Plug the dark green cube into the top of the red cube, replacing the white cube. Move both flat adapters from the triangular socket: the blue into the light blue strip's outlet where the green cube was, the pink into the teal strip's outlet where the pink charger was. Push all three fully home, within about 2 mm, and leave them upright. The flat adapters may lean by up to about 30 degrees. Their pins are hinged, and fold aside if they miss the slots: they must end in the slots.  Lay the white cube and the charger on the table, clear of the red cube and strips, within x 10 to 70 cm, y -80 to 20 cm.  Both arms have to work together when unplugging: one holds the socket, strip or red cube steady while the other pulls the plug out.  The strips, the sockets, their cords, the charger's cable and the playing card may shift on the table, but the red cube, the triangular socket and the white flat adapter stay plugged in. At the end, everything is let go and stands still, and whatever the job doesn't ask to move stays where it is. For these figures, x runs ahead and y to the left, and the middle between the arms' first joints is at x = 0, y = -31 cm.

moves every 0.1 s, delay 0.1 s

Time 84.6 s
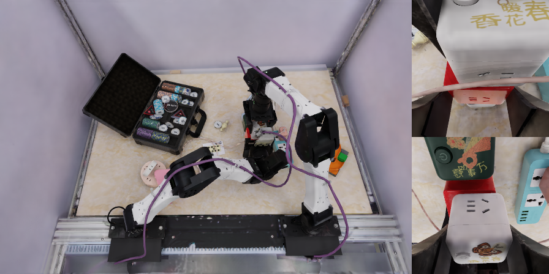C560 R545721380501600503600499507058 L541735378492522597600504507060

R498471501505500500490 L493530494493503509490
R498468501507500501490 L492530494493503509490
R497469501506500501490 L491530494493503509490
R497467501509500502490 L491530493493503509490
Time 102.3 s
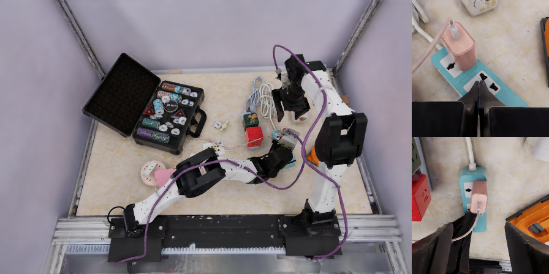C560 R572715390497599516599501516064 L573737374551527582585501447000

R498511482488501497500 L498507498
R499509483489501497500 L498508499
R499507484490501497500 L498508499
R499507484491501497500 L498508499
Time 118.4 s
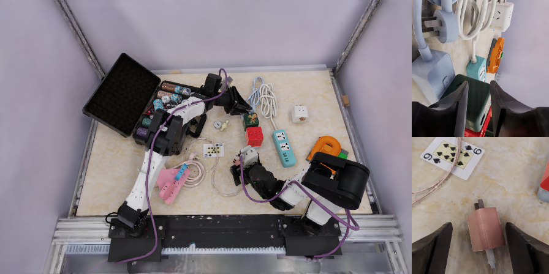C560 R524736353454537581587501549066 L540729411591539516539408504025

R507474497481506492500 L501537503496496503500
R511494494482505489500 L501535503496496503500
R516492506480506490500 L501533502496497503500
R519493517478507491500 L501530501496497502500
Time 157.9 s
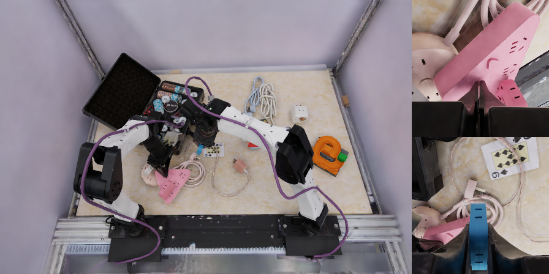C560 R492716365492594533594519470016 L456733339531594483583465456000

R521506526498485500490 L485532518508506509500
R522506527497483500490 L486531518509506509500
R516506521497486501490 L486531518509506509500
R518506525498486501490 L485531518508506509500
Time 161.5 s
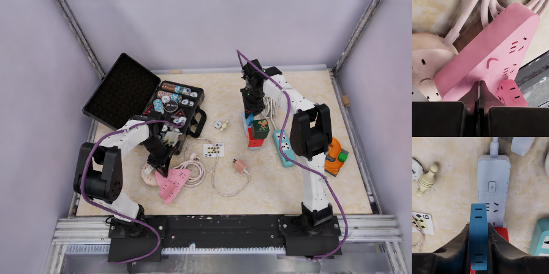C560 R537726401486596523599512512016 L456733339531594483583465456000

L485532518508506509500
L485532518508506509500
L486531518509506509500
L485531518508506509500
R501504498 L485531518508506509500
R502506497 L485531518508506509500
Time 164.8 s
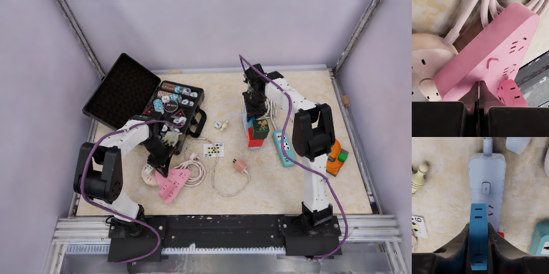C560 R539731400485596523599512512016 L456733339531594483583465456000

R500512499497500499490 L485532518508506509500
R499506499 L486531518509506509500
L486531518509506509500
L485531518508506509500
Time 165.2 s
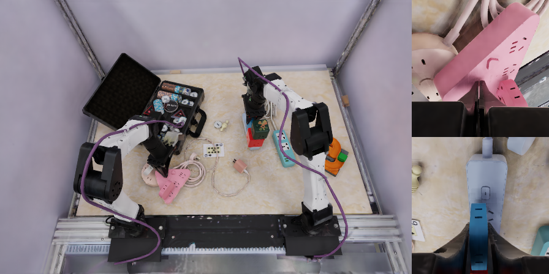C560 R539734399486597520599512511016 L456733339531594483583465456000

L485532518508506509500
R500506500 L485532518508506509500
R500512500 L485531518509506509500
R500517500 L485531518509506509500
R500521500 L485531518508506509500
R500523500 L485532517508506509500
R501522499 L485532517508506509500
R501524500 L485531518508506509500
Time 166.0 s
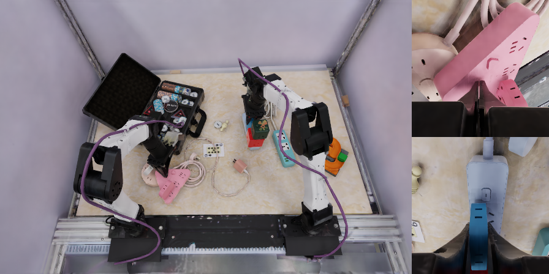C560 R539736400485597520599512511016 L456733339531594483583465456000

R500523500 L485531518508506509500
R501526499 L485532518508506509500
R501529499 L486531518509506509500
R501529499 L485531518508506509500
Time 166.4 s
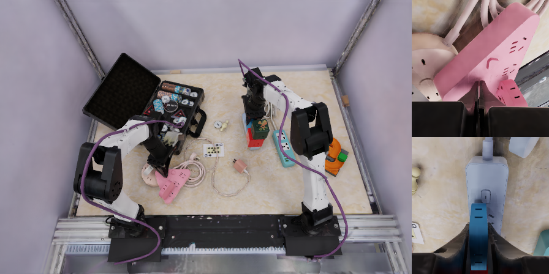C560 R539736400485597521599513511016 L456733339531594483583465456000

R500529499 L485531518508506509500
R500529499 L485531518508506509500
R500529499 L486531518509506509500
R500529499 L486531518509506509500
R500529499 L485531518508506509500
R500529499 L485532518508506509500
R500529499 L485532518508506509500
R500529499 L485531518509506509500
R500522499 L485531518508506509500
R500515499 L485531518508506509500
R500508499 L485532518508506509500
R500501499 L485531518509506509500
R500501499499500498529 L485531518509506509500
R500502499499500498529 L485531518508506509500
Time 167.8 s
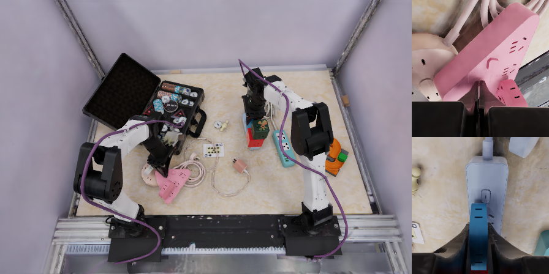C560 R539736400485597521598513511017 L456733339531594483583465456000

R500502499499500498527 L485532517508506509500
L485532518508506509500
R499482500 L485531518509506509500
R499464500 L485531518508506509500
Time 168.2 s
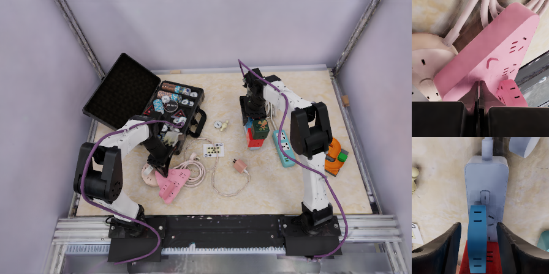C560 R539737399485597519599513511044 L456733339531594483583465456000

R487456498501503500500 L485531518508506509500
R476457493500505501500 L485532517508506509500
R465471484497507501500 L486531518508506509500
R459480480496509501500 L485531518508506509500
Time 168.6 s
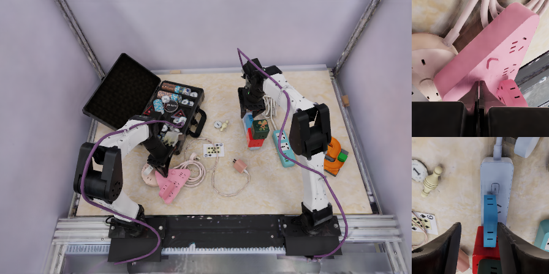C560 R535725401484596523598514510044 L456733339531594483583465456000

R456488480495511502500 L485531518508506509500
R469497484495510500500 L485531518509506509500
R473498480495512500500 L486531518509506509500
R475497476496513501500 L485531518508506509500
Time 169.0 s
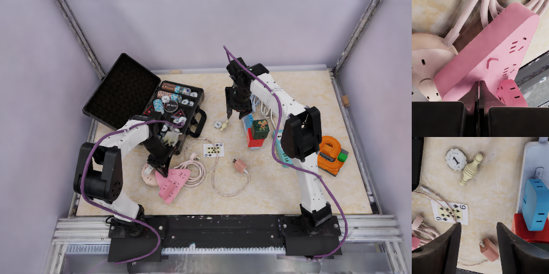C560 R521720396482596521598518505044 L456733339531594483583465456000

R471495471497514502500 L485532518508506509500
R478495476499511501500 L485532518508506509500
R479490473501511502500 L485531518509506509500
R480482473504512504500 L485531518508506509500
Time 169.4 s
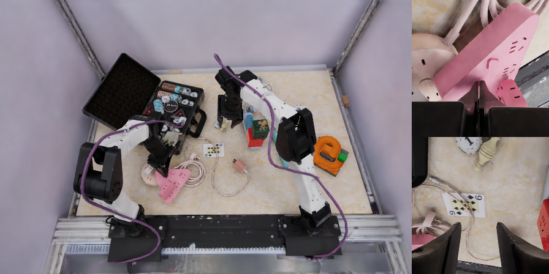C560 R513723388484598515599517496044 L456733339531594483583465456000

R478478469504514505500 L485531518508506509500
R479477475505512506500 L485531518508506509500
R477479475505512506500 L485531518509506509500
R478484473504513506500 L485531518509506509500
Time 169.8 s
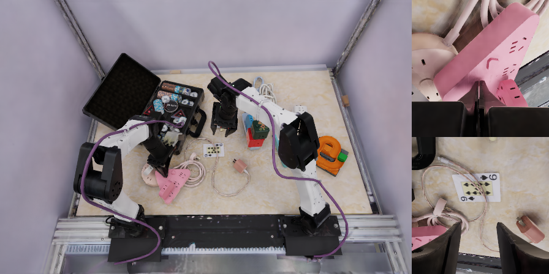C560 R507721377483597516597519488044 L456733339531593483583465456000

R477486468503514505500 L485531518508506509500
R479485473504512505500 L485532517508506509500
R478483474505513505505 L485532517508506509500
R479484473504514506505 L486531518508506509500
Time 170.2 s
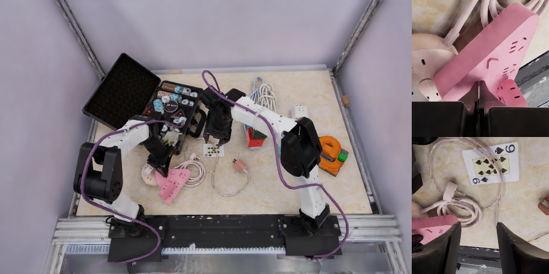C560 R500720367482597516596521480045 L456733339531593483583465456000

R478485469504515506500 L485531517508506509500
R481485474503513505500 L485532517508506509500
R479485474504513505500 L485531518509506509500
R479485474503514506500 L485531518508506509500
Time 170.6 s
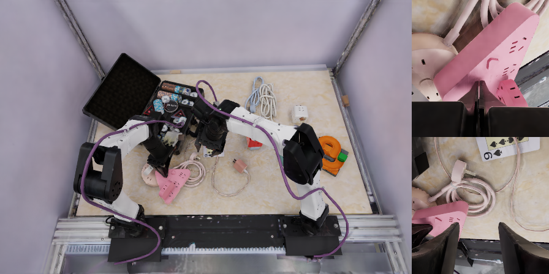C560 R493719357481597517593523472049 L456733339531593483583465456000

R479486469503515506500 L485532517508506509500
R483486473503513505500 L485532518508506509500
R482485473503513506500 L485531518508506509500
R481486474503514506500 L485531518508506509500
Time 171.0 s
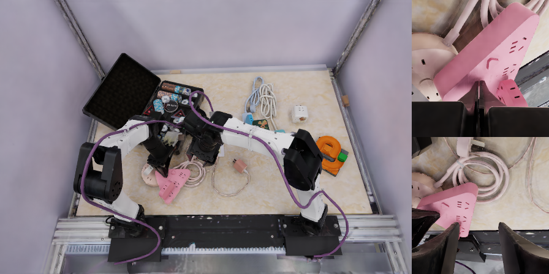C560 R486718346480596518590525464049 L456733339531593483583465456000

R479487470503515506500 L485531518508506509500
R483487474503513505500 L486531518509506509500
R481488474503513505505 L486531518509506509500
R479489477503513505505 L485531518508506509500
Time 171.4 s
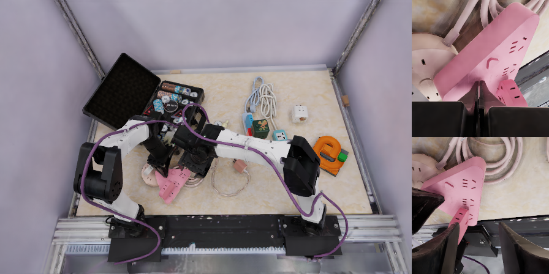C560 R479718336479596519586528456049 L456733339531593483583465456000

R480489480503513505500 L485532518508506509500
R473493483503510505500 L485532518508506509500
R472498489503509503500 L485531518509506509500
R473505494503507501500 L485531518509506509500
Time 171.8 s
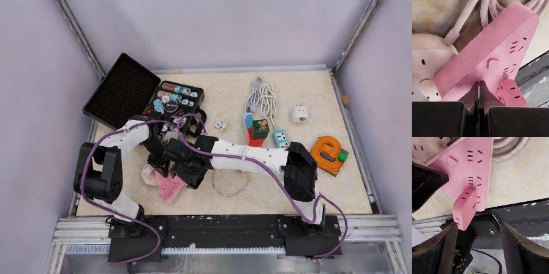C560 R472715328476595521581532451053 L456733339531593483583465456000

R482508496502506499500 L485531518508506509500
R488507497502505498500 L485532517508506509500
R490504498502504499500 L485532518508506509500
R490502499503503499500 L485531518508506509500
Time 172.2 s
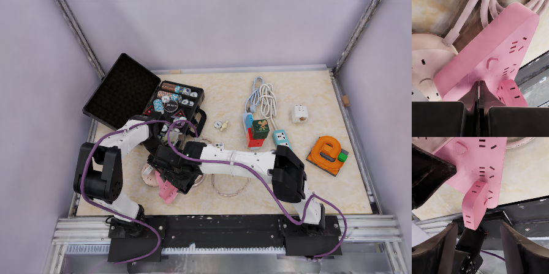C560 R465718325476595522579532448053 L456733339531593483583465456000

R492503499503503499500 L485531518508506509500
R493504499503503498500 L485531518508506509500
R494503499503503498500 L485531518509506509500
R494503499503502499500 L486531518509506509500
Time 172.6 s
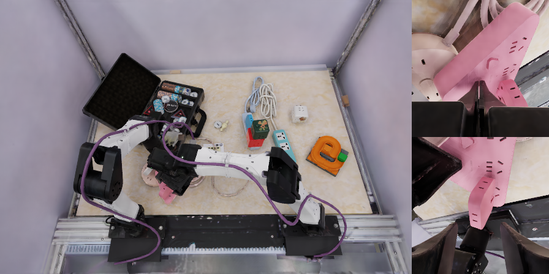C560 R461718324475594522578533447053 L456733339531593483583465456000

R495503499502502499500 L485531518508506509500
R497502500502502498500 L485532518508506509500
R498501501502502499500 L485532518508506509500
R500501501502502499500 L485531518509506509500
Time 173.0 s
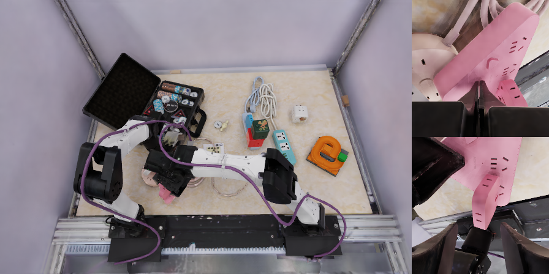C560 R459719324476594522578533447053 L456733339531593483583465456000

R503501500503502498500 L485531518509506509500
R503501500503502498500 L485531518508506509500
R503501500503501498500 L485532517508506509500
R503501501 L485532517508506509500
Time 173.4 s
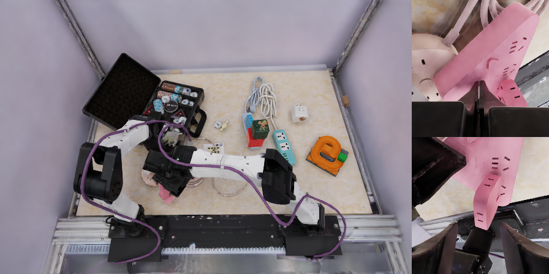C560 R459719324476594523578533447053 L456733339531593483583465456000

R502500502 L485531518508506509500
R502500502 L485531518508506509500
L485532517508506509500
L485531518509506509500
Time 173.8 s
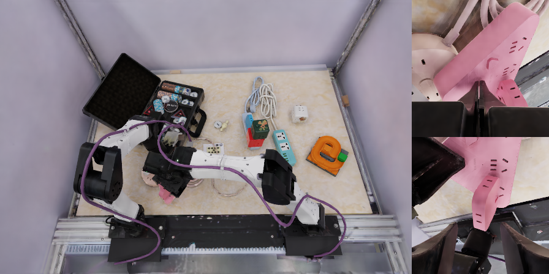C560 R459719324477594525578533447053 L456733339531593483583465456000

L485531518508506509500
L485531518508506509500
R501508500498499498500 L485532518508506509500
R502515500496498496500 L486531518509506509500
R502515500496498496500 L486531518508506509500
R502518500496498497500 L485531518508506509500
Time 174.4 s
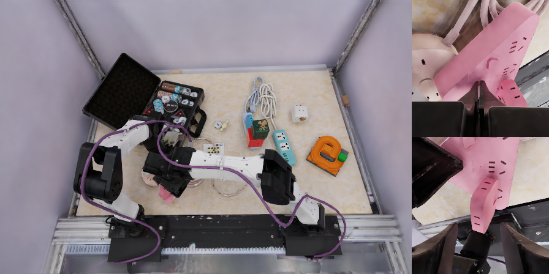C560 R460721324479595525579531447053 L456733339531593483583465456000

R501516500497498498500 L485531518508506509500
R501514500497497499500 L485531518509506509500
R501514500497497500500 L485531518509506509500
R501516500497498499500 L485531518508506509500
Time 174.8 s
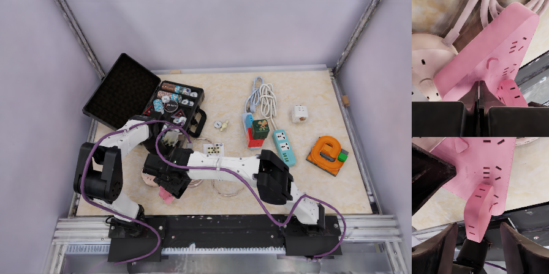C560 R460724324481595524580529447053 L456733339531593483583464456000

R500516500497498500500 L485532518508506509500
R498515500497498501500 L485532517508506509500
R499517500497498501500 L485531518508506509500
R499517500497498500500 L485531518508506509500
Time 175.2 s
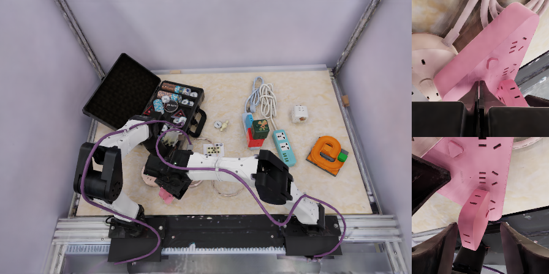C560 R460727324482595524580528447053 L456733339531593483583464456000

R498513500497498501500 L485531518508506509500
R498510501497498501500 L485531518509506509500
R499508500497498501500 L486531518509506509500
R500508500497498500500 L486531518508506509500
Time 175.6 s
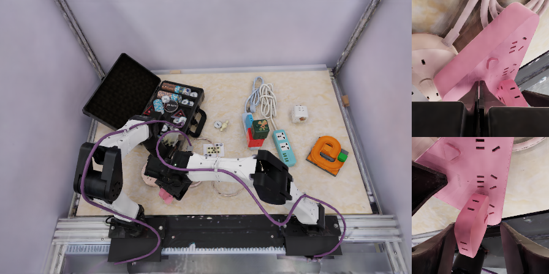C560 R460729324482595524580529447053 L456733339531593483583464456000

R501508500497498500500 L485532517508506509500
R501508500497498500500 L485532518508506509500
R501507499 L485531518509506509500
R500504499 L485531518508506509500
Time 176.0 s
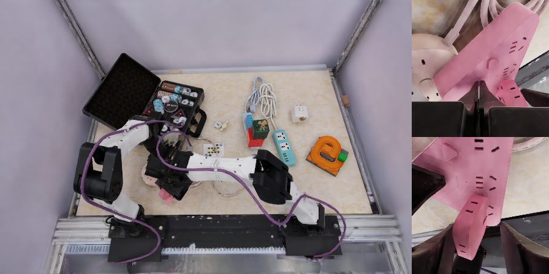C560 R460730324481596522580528448053 L456733339531593483583464456000

R499502499 L485531518508506509500
L485532518508506509500
L485531518508506509500
L485531518509506509500
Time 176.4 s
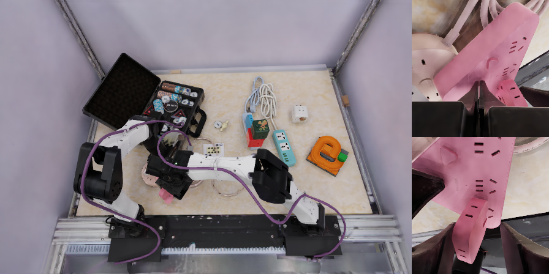C560 R460730324481596521581528448053 L456733339531593483583464456000

R501500500501500499460 L485531518509506509500
R500500500501500499460 L485531518508506509500
R500500500501500499460 L485532518508506509500
R501500500501501499483 L485532518508506509500
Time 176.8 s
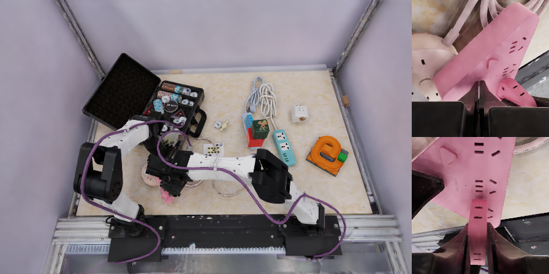C560 R460731324481596521581528448017 L456733339531593483583464456000

R501499500501501500484 L485531518509506509500
R500499500501501500484 L485531518509506509500
R501493500501501500484 L485531518508506509500
R503487499 L485532518508506510500
R503481499 L485532518508506510500
R502476499 L485531518509506509500
R501470500 L485531518509506509500
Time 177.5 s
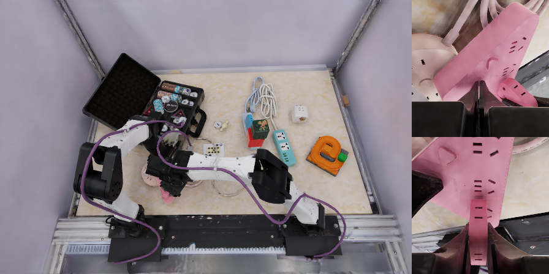C560 R460731324481596521581527448016 L456733339532593483582464456000

R500466500 L485531518508506509500
R500462500 L484532518508506510500
R499457499501500503490 L484532518508506510500
R504461506501500504490 L484531518508506510500
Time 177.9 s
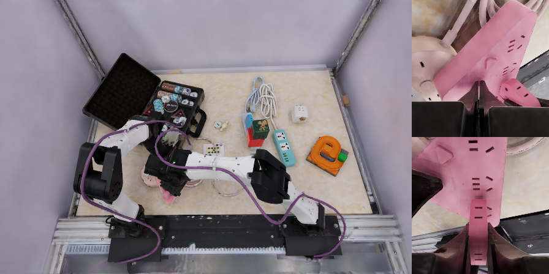C560 R461730324485597521582524448016 L456733339532593483582464456000

R509464512501500505490 L484531518508506510500
R513467515501500506490 L484531518509506510500
R513467514501500506490 L484531518509506510500
R514468515501500506490 L483531518509506510500
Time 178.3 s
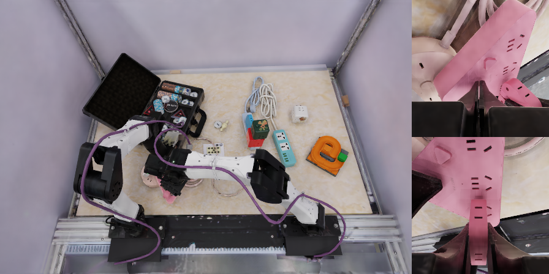C560 R462730324485597520583523449016 L456733339532593483582464456000

R515469517502501505490 L483532518508506511500
R517469519502502505490 L482532517508506511500
R517470520503503504490 L482532517508506511500
R518471521503503504490 L482532518509507511500
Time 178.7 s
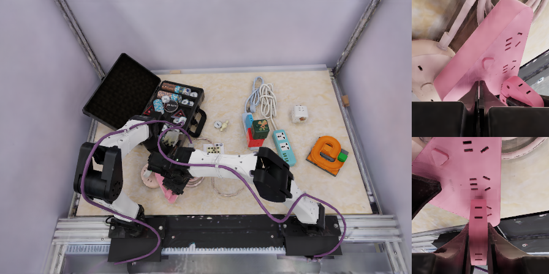C560 R463730325483597518583524450016 L457733339533593483582463457000

R519471523503504503490 L481532517508507511500
R520472524504504503490 L481532517508507511500
R520472524504504502490 L481532517508507512500
R519472524505505502490 L481532517508507512500
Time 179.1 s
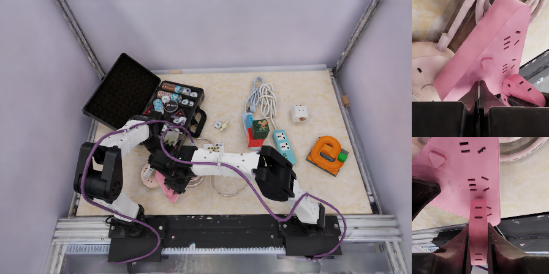C560 R464730325481597516584525451016 L457733339534593483582463457000

R518471523505505501490 L481532517508507512500
R518471523505506501490 L480532517508507512500
R518471523505506501490 L480531517509507512500
R518471523505506501490 L480531517509507512500
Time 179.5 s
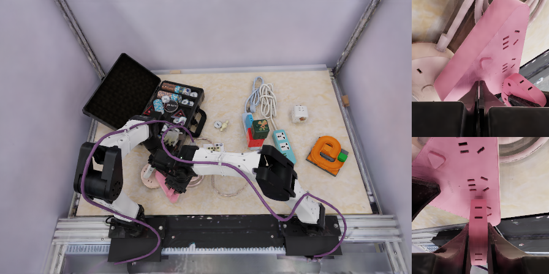C560 R464730325480597516584525452016 L457733339534593483582462457000

R516472522505506501490 L480531517509507512500
R515472521505506501490 L479533516508507513500
R514472521505506501490 L479533516507507513500
R514472520505506501490 L479533516508507513500
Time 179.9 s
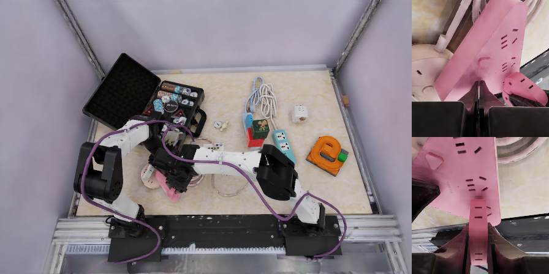C560 R465730326481597515584524452016 L457733340534593483582462457000

R508475515505499503490 L478536517508507514500
R501478510505492504490 L476539519509507514500
R496480506504487506490 L476539519509507514500
R490480502504484508490 L476538519510508514500
R488474500503487509490 L477538518510508514500
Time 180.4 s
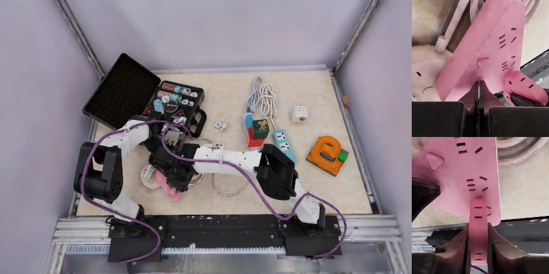C560 R466730326480597515587525458016 L457733340534592484582462457000

R487468499502491511490 L477538518510508514500
R487469499501495511490 L476538519510508514500
R486464499501496512490 L476538519510508514500
R485460499501497513490 L476538519510508514500
